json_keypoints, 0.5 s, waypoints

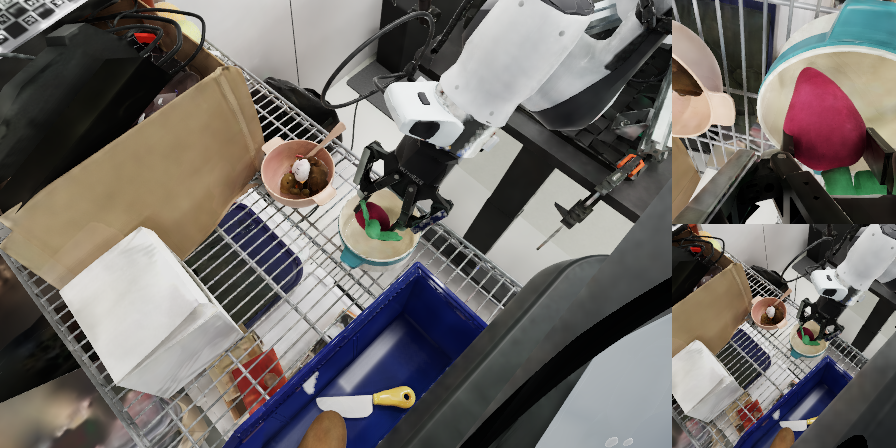R 665 -48 73, 47 -12 -87, -17 96 -22, 53. Camera 893 129 611, -30 -34 -89, -76 65 0
{"arm": {"points": [608.6, -33.5, 178.1, 671.5, -82.5, 81.4, 658.9, -12.8, 65.1]}}

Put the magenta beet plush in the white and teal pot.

{"arm": {"points": [614.1, -31.8, 159.0, 673.7, -61.6, 57.9, 668.4, -30.2, 50.8]}}
